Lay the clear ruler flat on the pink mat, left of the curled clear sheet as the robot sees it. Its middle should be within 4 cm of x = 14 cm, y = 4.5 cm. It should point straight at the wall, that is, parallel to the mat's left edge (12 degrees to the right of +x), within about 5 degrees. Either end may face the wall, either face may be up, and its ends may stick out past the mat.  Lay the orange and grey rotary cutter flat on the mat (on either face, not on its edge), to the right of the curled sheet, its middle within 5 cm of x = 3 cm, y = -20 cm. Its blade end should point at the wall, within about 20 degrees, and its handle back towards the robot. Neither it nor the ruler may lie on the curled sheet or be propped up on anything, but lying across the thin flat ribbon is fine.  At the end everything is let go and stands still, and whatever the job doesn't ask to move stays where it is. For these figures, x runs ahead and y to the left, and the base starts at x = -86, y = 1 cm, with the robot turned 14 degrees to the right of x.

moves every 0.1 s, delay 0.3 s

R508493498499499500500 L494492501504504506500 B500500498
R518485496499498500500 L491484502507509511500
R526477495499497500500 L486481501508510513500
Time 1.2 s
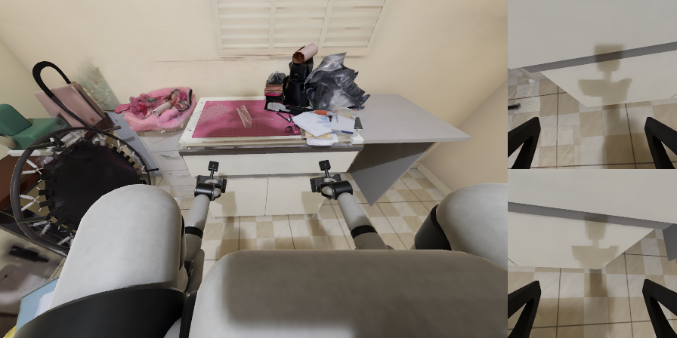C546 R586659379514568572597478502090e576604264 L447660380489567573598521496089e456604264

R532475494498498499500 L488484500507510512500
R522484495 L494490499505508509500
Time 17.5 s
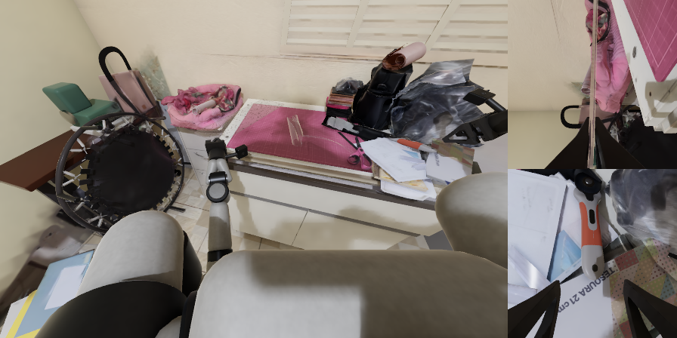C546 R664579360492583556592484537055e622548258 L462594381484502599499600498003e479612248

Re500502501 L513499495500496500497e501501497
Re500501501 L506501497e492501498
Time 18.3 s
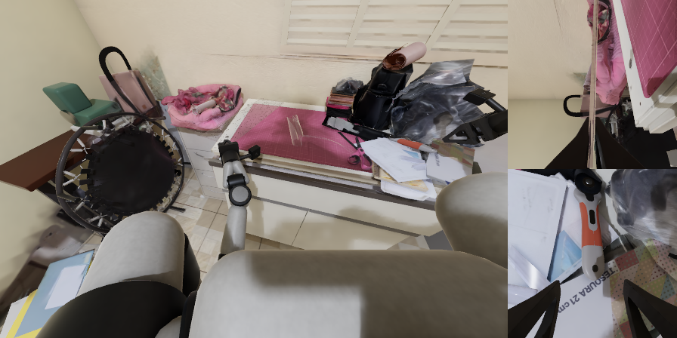C546 R664579360492583556592484537055e622548258 L472593377474501597499600498003e478612246

Re500501500 L512500495499495501497e500500504
Re500501500 L505500497e492500504
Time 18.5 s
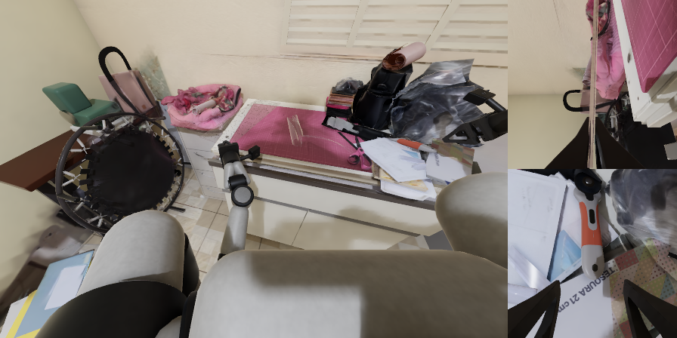C546 R664579360492583556592484537055e622548258 L471594376471502596499600498003e477612246

L513498495500496501497
Re500501500 L513498495500496501497e499500505
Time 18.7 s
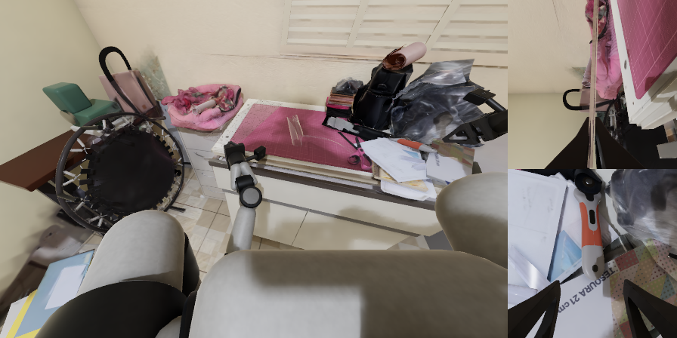C546 R664579360492583556592484537055e622548258 L476594375468503595499600497003e478612246

L524499493500496500497
Re500501500 L512499495500496501497e500499508
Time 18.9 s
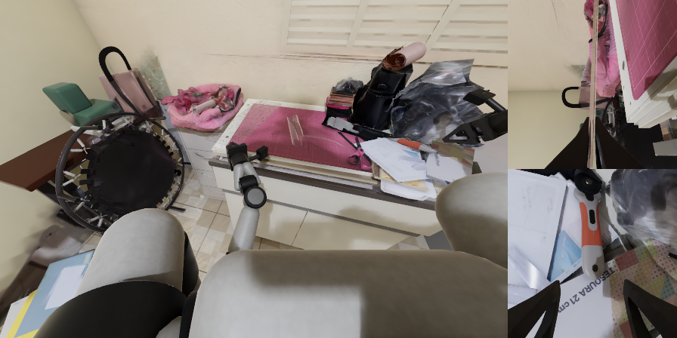C546 R664579360492583556592484537055e622548258 L477594374466502594499600497003e477611247

L518497492501494501497
Re500501500 L513496496501496501497e501499510
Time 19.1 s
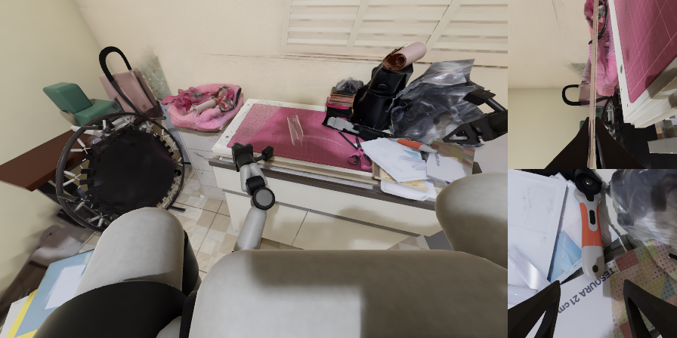C546 R664579360492583556592484537055e622548258 L482594373464503593500600497003e478611248

L521498493500494500497
Re500501500 L512496495500495501497e502498512
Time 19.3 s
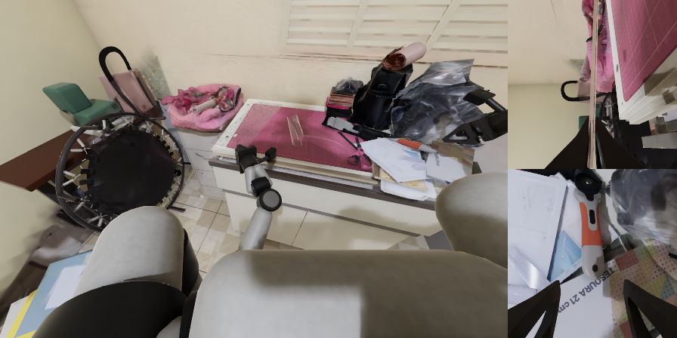C546 R664579360492583556592484537055e622548258 L485595371460503592500600497003e479611249

L520495493501495500497e509497512
L520495493501494501497
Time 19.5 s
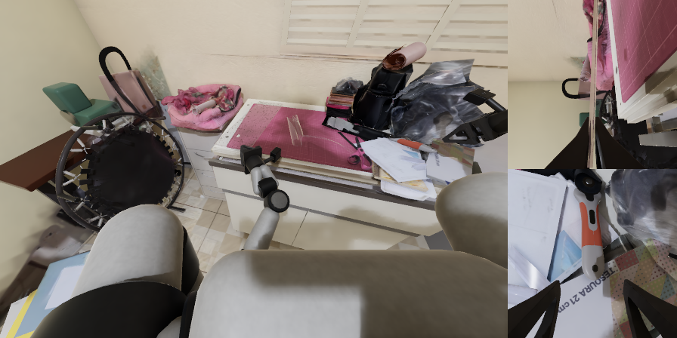C546 R664579360492583556592484537055e622548258 L488595370458503590500600496003e480610251

L517496494501496501497
L514498498502498502497
